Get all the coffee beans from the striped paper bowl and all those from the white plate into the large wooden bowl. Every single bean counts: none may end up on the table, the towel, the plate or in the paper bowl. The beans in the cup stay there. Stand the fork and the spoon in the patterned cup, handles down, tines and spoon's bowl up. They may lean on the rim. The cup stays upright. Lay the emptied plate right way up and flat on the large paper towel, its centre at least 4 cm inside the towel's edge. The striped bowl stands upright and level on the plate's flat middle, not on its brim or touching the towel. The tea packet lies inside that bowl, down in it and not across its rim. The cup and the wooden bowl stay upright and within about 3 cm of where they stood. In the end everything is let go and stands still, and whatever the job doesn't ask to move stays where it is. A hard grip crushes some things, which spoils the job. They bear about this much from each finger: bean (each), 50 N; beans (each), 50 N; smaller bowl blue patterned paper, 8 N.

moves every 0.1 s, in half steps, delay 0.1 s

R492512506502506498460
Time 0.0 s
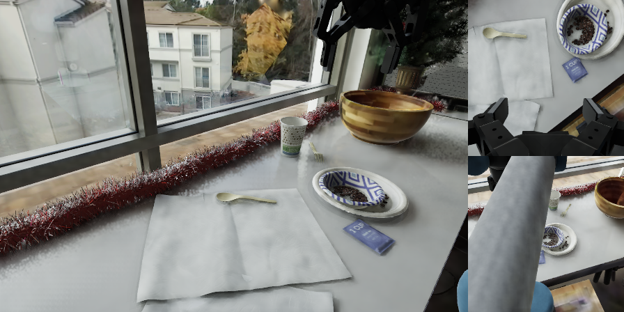C527 R546519355499600504600501502085

R482524513504512496460
R463554527510530490460
R445582540514548484490
R426614556521574473460
R410638567529594467464
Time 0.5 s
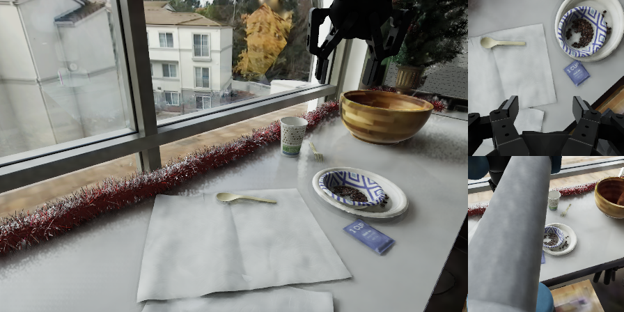C527 R542524358503600507600498491055

R400656573535610461478
R394668575539620459481
R392674575541626457485
R390680575543630455495
R392686573545632453500
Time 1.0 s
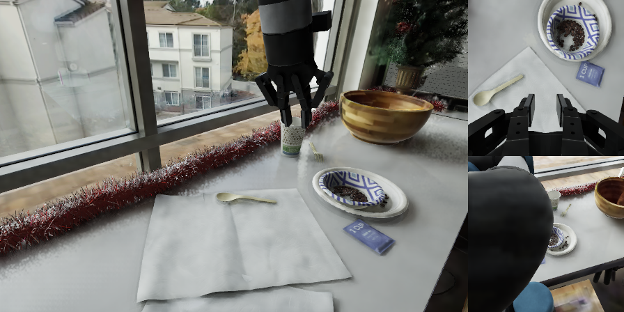C527 R528545369528595514578486439026

R394692571545634451500
R406686563543628453500
R416680557541620455500
R435652542533598461500
R455622529527576469500
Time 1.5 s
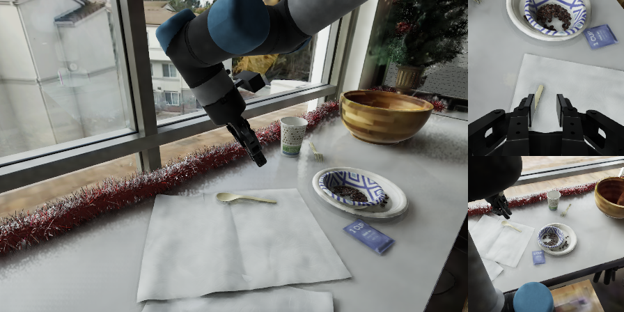C527 R513571379555583504521491403026

R473582517517550479500
R486550508510530488500
R494528502504516492500
R498514500502508496500
R500508498
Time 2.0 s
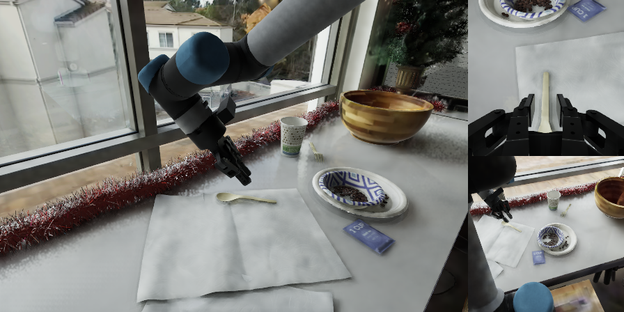C527 R509583383564577496494500400026

R502506498
R502504498
hold
hold
hold
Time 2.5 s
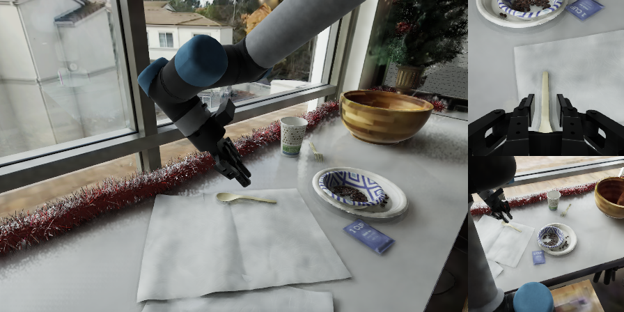C527 R509584382564576495492500400026

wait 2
R500508500
R500518500
R500536500
R500552500
R500562500
R500566500
R500554500
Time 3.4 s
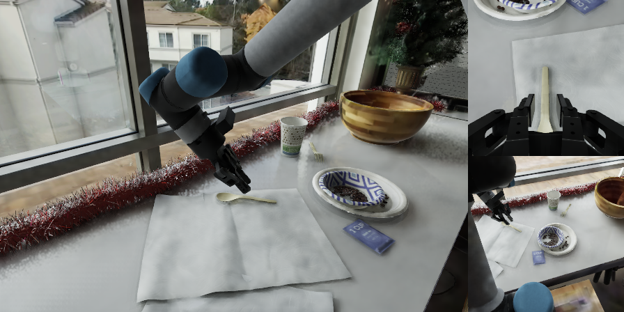C527 R509589382564576495493500400026

R500540500
R500526500
R500516500
R500508500
R500504500
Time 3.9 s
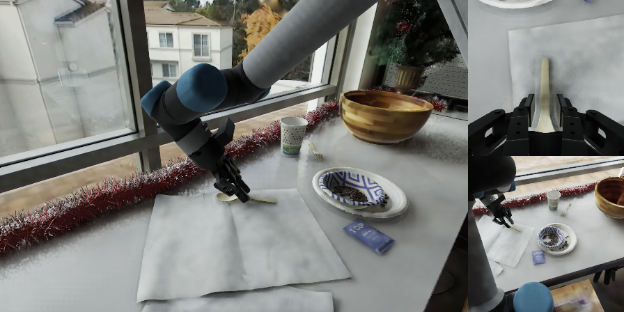C527 R509595382564576495493500400026

hold
hold
hold
hold
R500500500500498500474
R500500500500498500474
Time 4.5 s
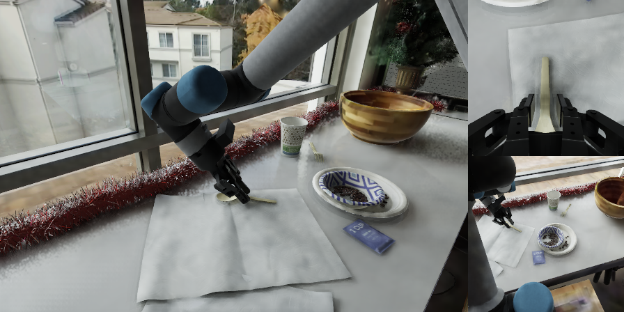C527 R509595382564576495493500400026

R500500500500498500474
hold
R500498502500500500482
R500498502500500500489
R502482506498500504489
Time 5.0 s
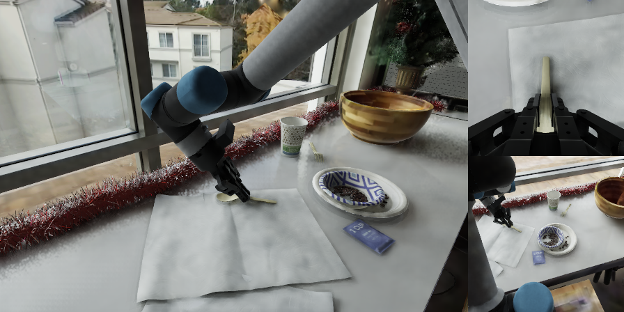C527 R509595382564576496493500400011

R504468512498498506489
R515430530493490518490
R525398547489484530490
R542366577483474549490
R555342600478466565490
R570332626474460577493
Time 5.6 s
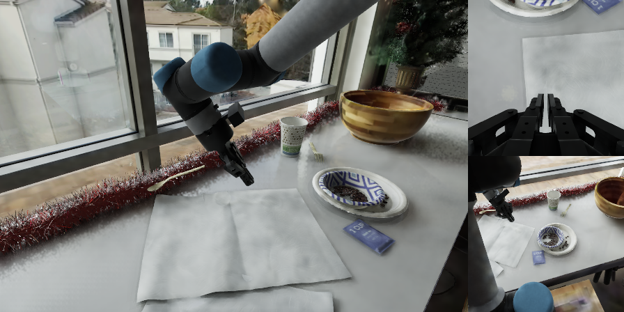C527 R512585388556583495500494400004

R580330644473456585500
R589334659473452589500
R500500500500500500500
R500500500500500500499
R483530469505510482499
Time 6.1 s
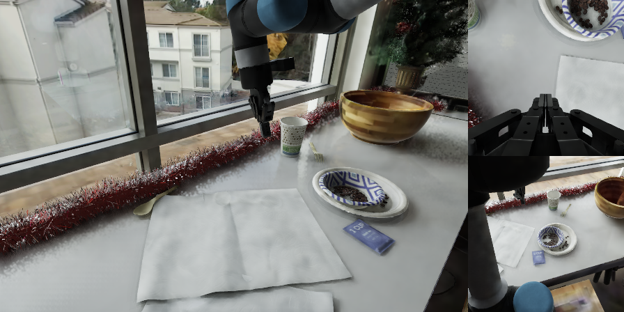C527 R521564406523597490523484404001

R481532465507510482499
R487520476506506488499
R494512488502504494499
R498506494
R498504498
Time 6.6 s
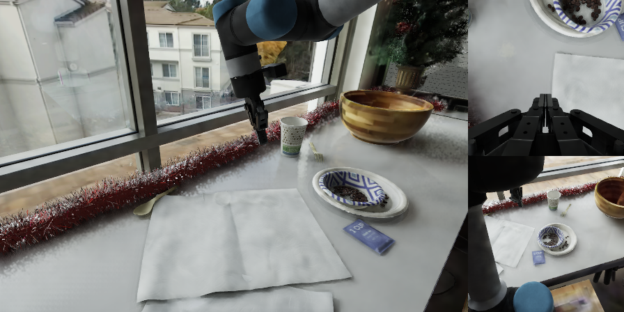C527 R519568402530595491518485403001

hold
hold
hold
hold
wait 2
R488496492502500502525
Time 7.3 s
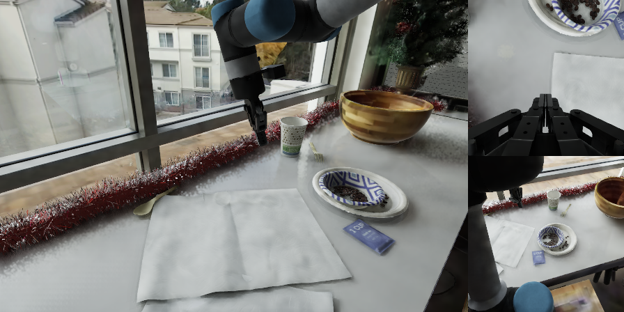C527 R519568401531595491517485403001

R477494483502500502525
R445486464506500506525
R418478444510502510525
R382470422514504516518
R355462404519504521500
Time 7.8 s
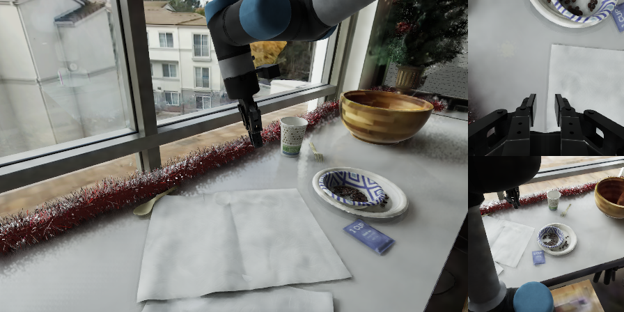C527 R514567398529595492517487402024

R349462399519504521500
R351462398519504521500
R377466416515504518500
R402472433512502516500
R435478456508502510500
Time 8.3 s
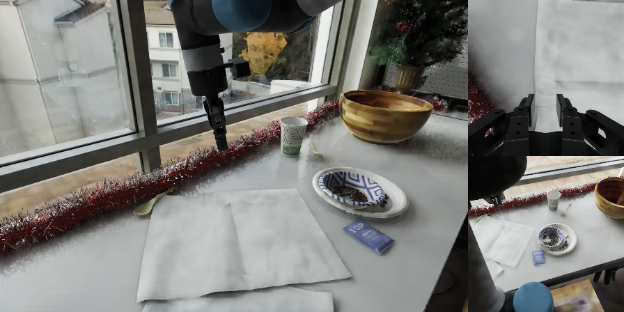C527 R493563384519598500516497401026

R459484473506502508500
R478488485
R488490492
R494492496
R496492498
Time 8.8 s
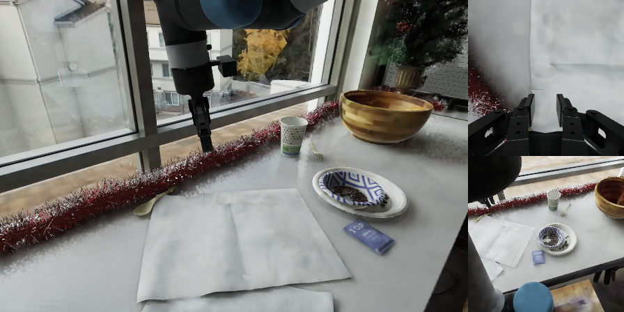C527 R486561380516599503515500401026

R498494498
hold
hold
hold
hold
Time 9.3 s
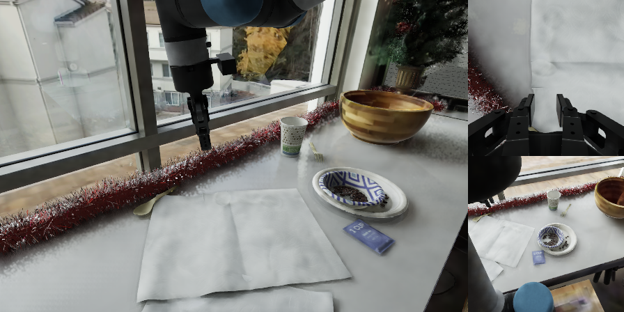C527 R486560380515599503515501401026

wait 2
R486504496498494498500
R472504491498490498500
R435508478498476500500
R403512467498462500500
R362516450498442500500
R332520439498426500500
R324522435498422500500
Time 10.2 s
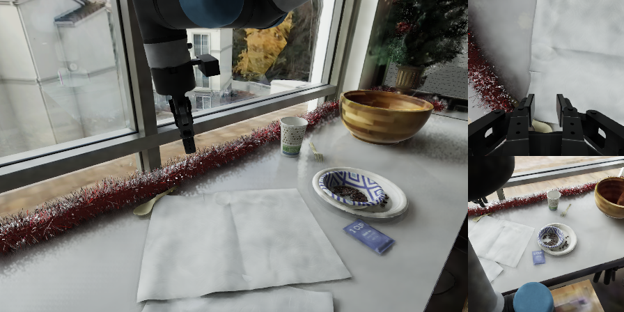C527 R475561376514599505530500405026

R326522437498422500500
R356520446498436500500
R385516457498450498500
R423514472498468498500
R453510483500482498500
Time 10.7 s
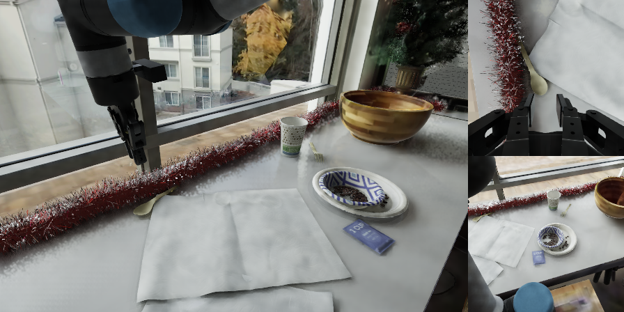C527 R452563367511599509562500421026

R476508493500490498500
R488506496
R494506500
R498506500
R498506500
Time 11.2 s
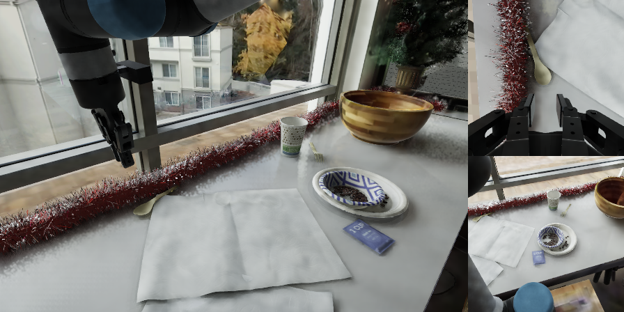C527 R447564365511599509566500425026

R500504500
hold
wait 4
R506508508504498498500
R510516516508496496500
R523534531520488487500
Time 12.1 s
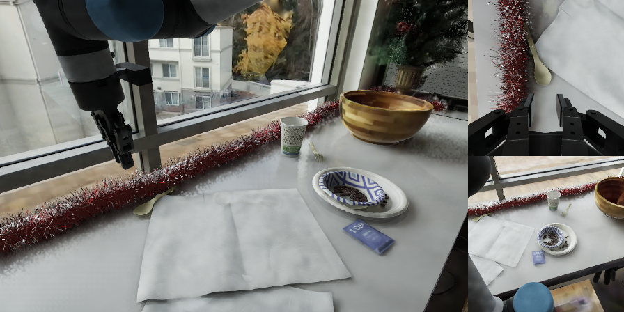C527 R447564366512599510567499426026

R531550545533480479500
R540570557551468466500
R546584565567460456500
R544588563573456452500
R540588557573456450500
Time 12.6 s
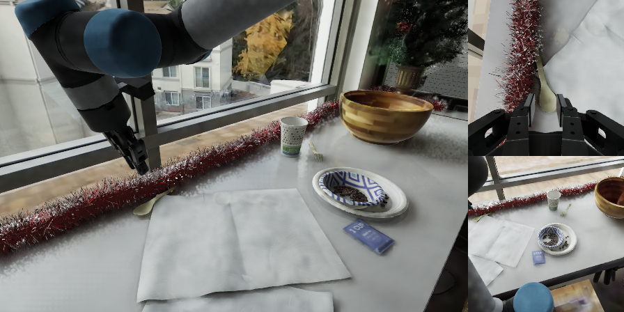C527 R452573373522593531575504435026

R531572541561464458500
R523558529549470466500
R514538516533480477500
R508524508520488487500
R506514504510494494500
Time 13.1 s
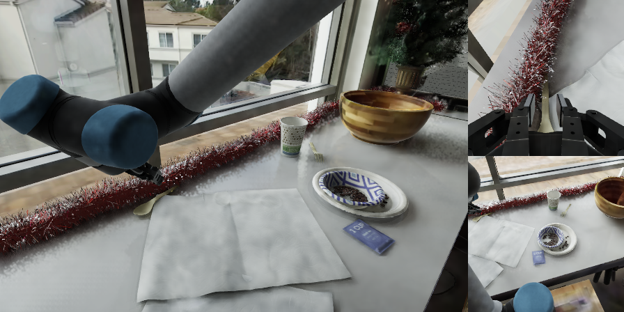C527 R456583379530573561587505451026

R504508500504498496500
R502506500
R502504498
hold
hold
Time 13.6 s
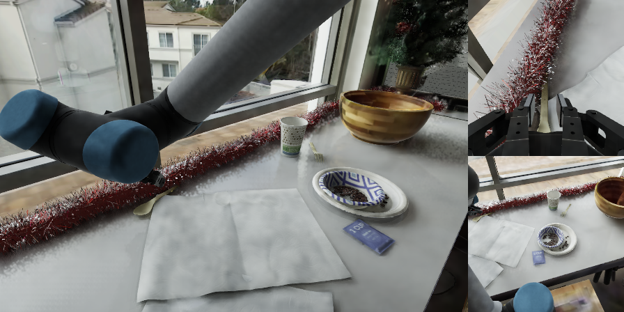C527 R457584380531570564588504453026

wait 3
R500504500
R498508500
R498516500
R498524500
R498530500
R498536500
R498536500
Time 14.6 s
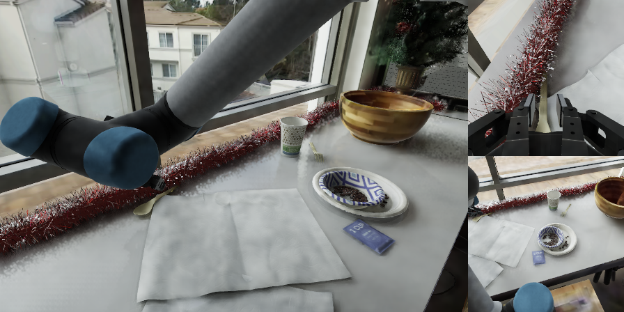C527 R457587379531570564588504452026

R500536500
R500536500
R500534500
R500530500
R500528500
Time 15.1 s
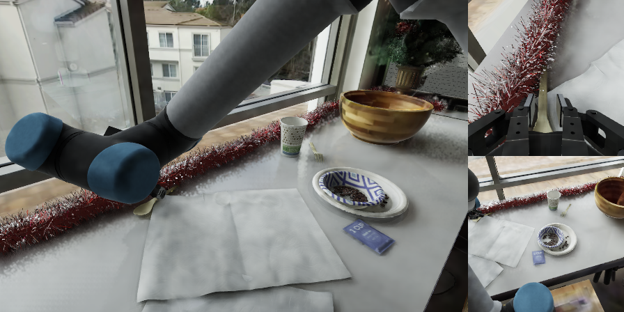C527 R457592379531570564588504452026

R500522500
R500516500
R500512500
R500506500
R500504500
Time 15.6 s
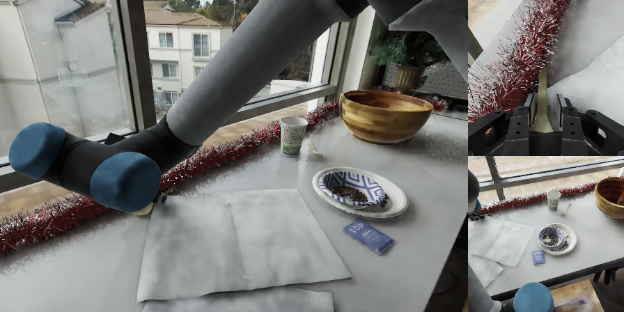C527 R457595379531570564588504452026

hold
hold
R500502500502500502474
R500502500502500502474
R500502500500500502474
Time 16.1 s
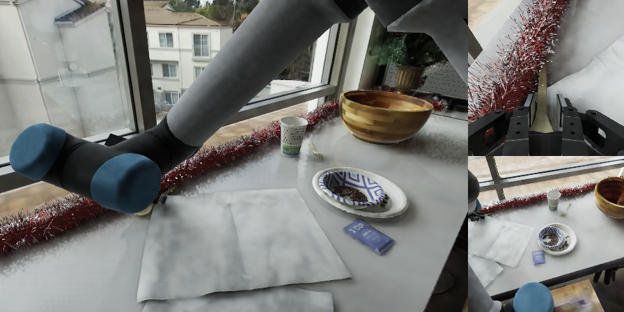C527 R457595379531570564588504452026

hold
R500500500500500500482
R500500500500500500488
R502498498500500500488
R506496496500500500488
R514486488
R523476481
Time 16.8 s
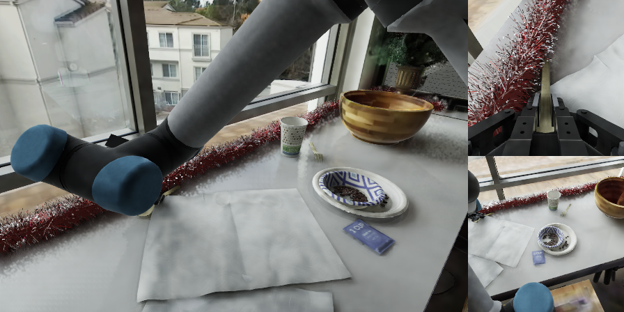C527 R457595379531570564588505452012

R538450485496500502490
R552426490494502504490
R571398516484504510490
R589378539476506517490
R608370571467508525490
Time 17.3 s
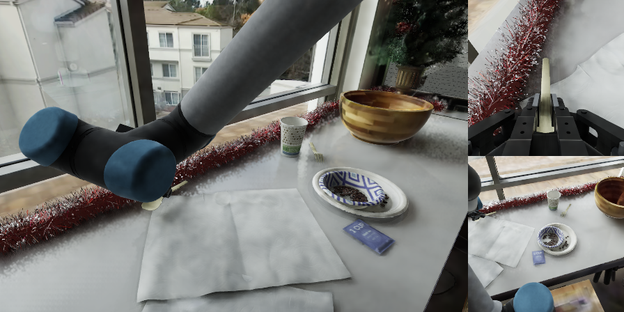C527 R463588378530573562587505452012

R625368596457510533490
R638374614451510538490
R646378626447512540490
R652384633445512542490
R654390637445512544490
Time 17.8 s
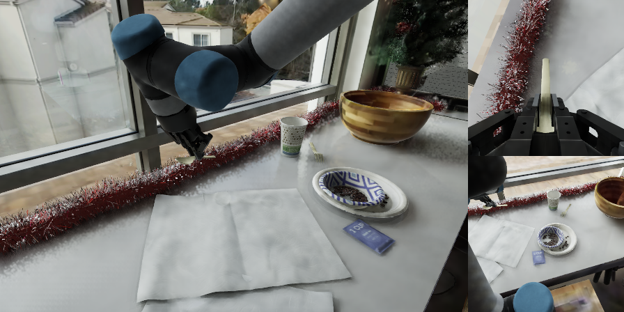C527 R482571392520589542584507446012

R658394639445512544490
R658398641445512544490
R660400643445514544490
R662404645445514544490
R665408647445514544490
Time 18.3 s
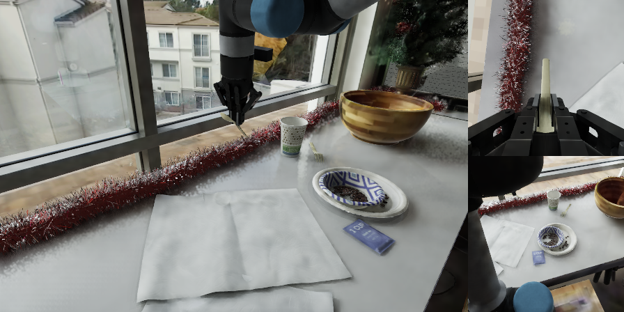C527 R505557413501599512578507438012

R665410649445514544490
R667420649445514544490
R667430649445514544490
R656448639447514540490
R646462630451512538490
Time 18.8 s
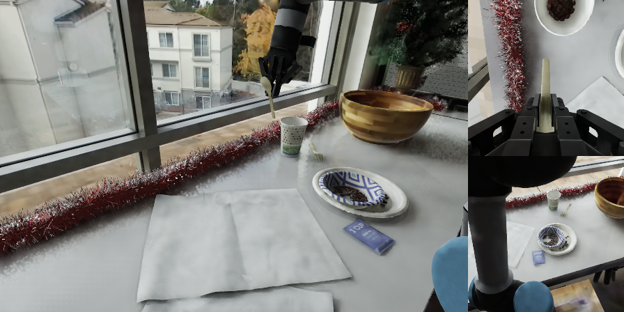C527 R529545436479596483572504431012

R617478602461510531490
R592492579469508525490
R562496552480506517490
R537498531488504508490
R521498517494502504490
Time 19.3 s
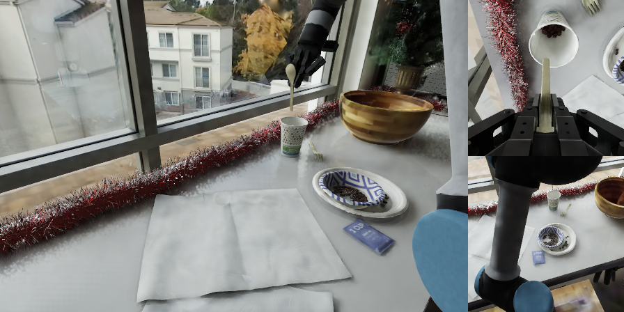C527 R546542451464587467569501427012

R510498510
R506498504
R504498502
hold
hold
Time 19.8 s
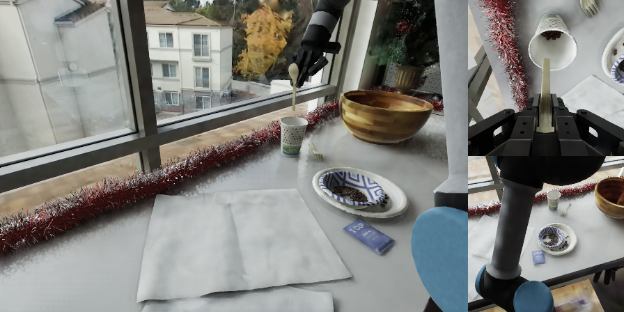C527 R548542452463586465568500427012

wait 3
R500512500
R500524498
R500554498
R502582496
R502610494
R502630492
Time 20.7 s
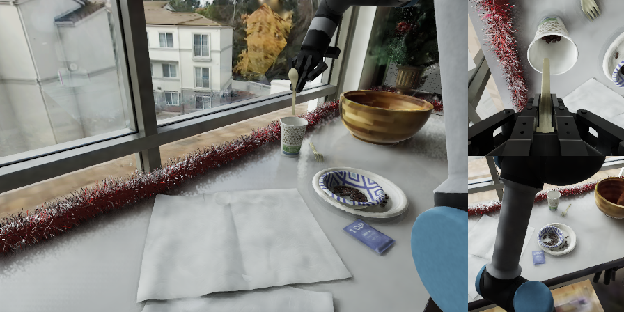C527 R548547452462586465568500427012

R502626492
R502618492
R502590494
R502568496
R502544498500500500514
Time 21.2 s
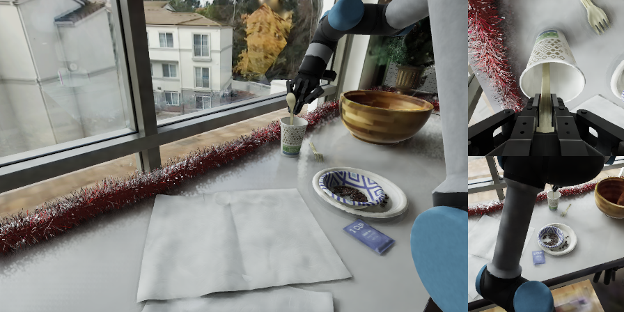C527 R548564451462586465568500427012

R502526498500500500514
R500516498500500500514
R500510498500500500514
R500506498500500500512
R500506498
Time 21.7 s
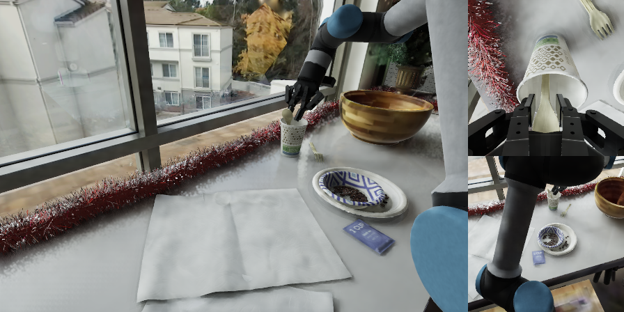C527 R548568451462586465568500427025

R500504498
hold
hold
hold
hold
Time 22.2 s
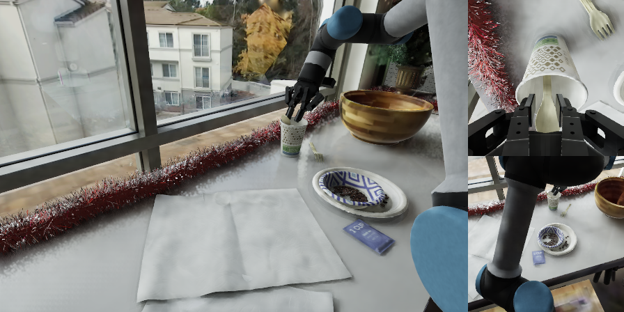C527 R548569451462586465568500427025

hold
R504488504
R508478508
R524458515506496498500
R541440521514490494500
R567438520534480485500
R587440517553470476500
R600468507577458468500
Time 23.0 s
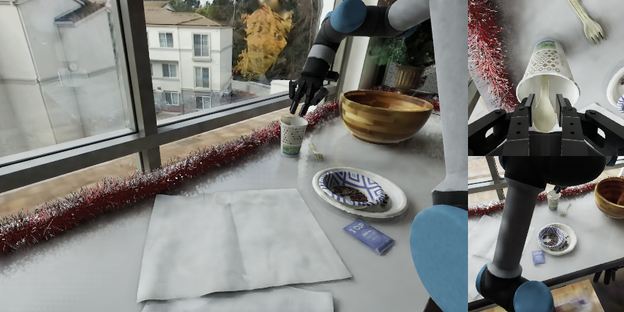C527 R553564453466589469571503430025

R608498497595448459500
R602532489607440455500
R594558483615436450500
R575578480618436448500
R559588480616436448500
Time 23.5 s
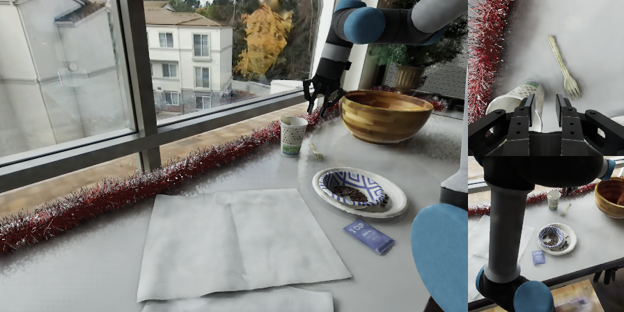C527 R567567453487599508588515456025

R541572481597448457500
R529572483593450459500
R520574483593450459500
R512566486579458466500
R506556488567464470500
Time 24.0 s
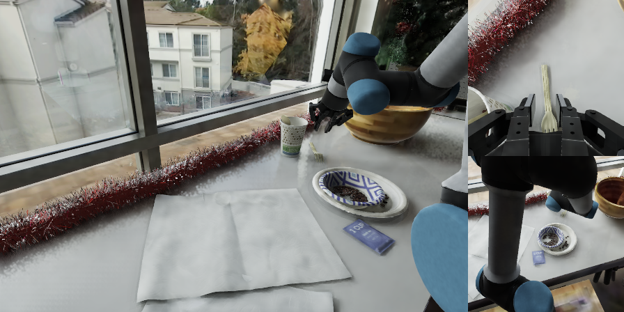C527 R573579452498586552599510487025

R502538490547476479500
R500522492530484487500
R500510494516492494500
R500504498508496496500
hold
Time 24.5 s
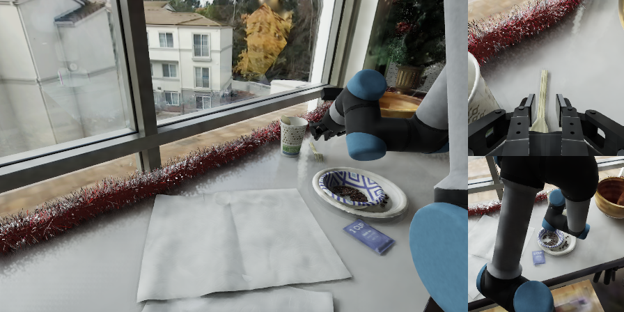C527 R574584450499571570600500501025

hold
hold
hold
hold
hold
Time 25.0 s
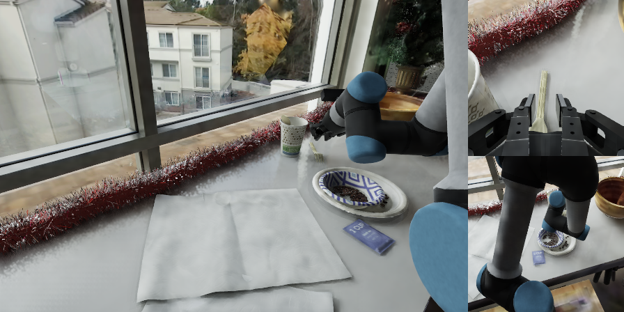C527 R574585450499570571600499502025

R498508500
R496516500
R494534500
R492548500
R492556502
R492560502
R494550502
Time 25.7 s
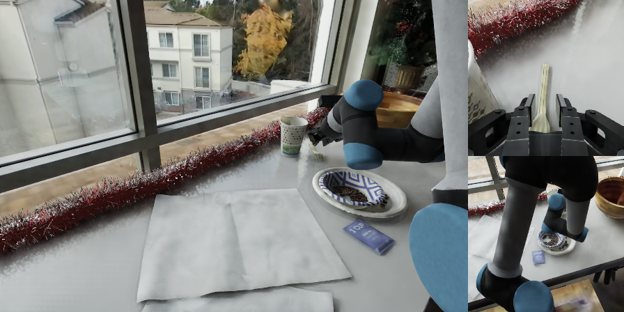C527 R573590450499571571600499502025

R496538502
R498524502
R498512502
R500506502
hold
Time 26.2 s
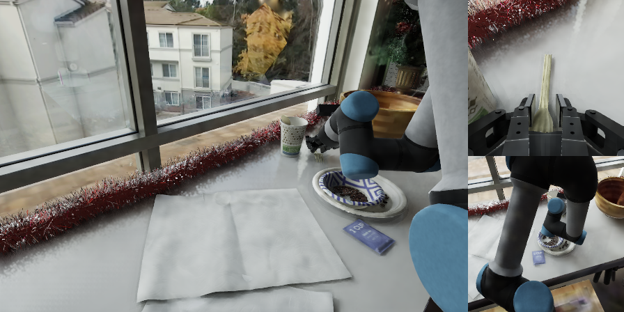C527 R572596450499571571600499502025

hold
hold
hold
hold
R500498500500500500475
R500498500498500500475
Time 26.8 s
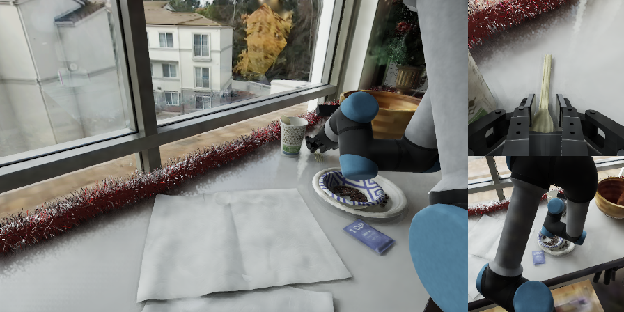C527 R572596450499570571600499502025

R500498500498500500475
hold
R500498500500500500483
R500498500500500500490
R500482498496500500490
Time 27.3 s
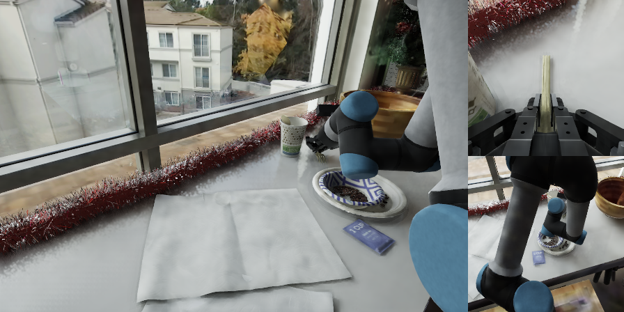C527 R572596450499571571600500502010

R500468496490500500490
R500430490472502503490
R498396484456504503490
R493366480436506504490
R491372478440506504490
